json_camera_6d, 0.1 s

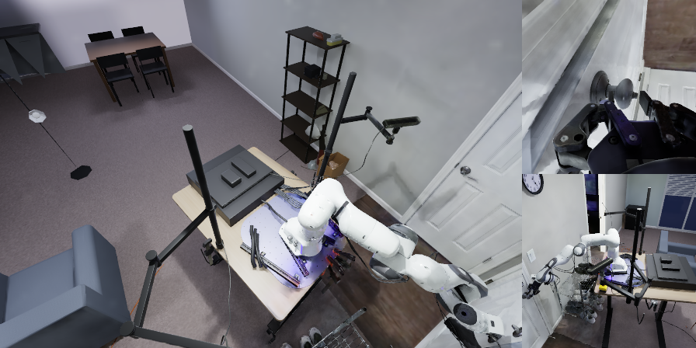R 1022 703 1066, 71 49 51, -28 -47 84, 44. Camera 1141, 0 -68 -73
{"arm": {"position": [1.022, 0.703, 1.066], "rotation": [-0.647, 0.738, 0.194, -0.284, -0.469, 0.837], "gripper": 0.044}}

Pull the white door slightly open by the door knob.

{"arm": {"position": [1.022, 0.703, 1.066], "rotation": [-0.646, 0.738, 0.194, -0.284, -0.469, 0.836], "gripper": 0.034}}
